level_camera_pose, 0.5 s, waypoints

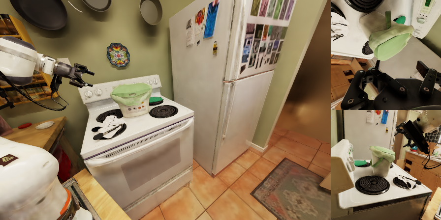R -461 74 689, 66 53 54, -10 -65 76, 88. Camera 392, -4 43 90, 100 9 0
R385519422566553554490435576088

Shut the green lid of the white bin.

R385518422566552554490435575088
